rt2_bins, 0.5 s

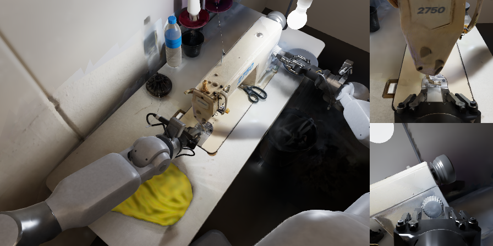R 531 -691 124, 97 24 1, 23 -90 -38, 43. L 466 -267 43, 24 -70 -67, -95 -32 -1, 26. Camera 131 13 852, 41 -28 -87, -56 -83 0

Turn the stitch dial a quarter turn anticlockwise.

0 128 127 126 56 110 131 160 128 128 128 128 128 128 179
